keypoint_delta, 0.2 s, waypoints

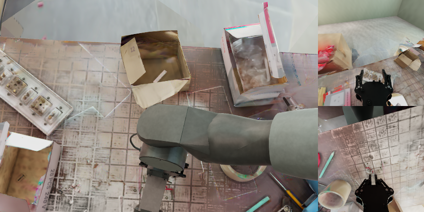R 9 926 168, 0 100 0, -96 0 29, 12. L -326 736 351, 30 56 77, 94 -2 -35, 70. Camera 949, 0 95 31, 100 0 0

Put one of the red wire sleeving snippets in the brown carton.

R500502501495501500503501498
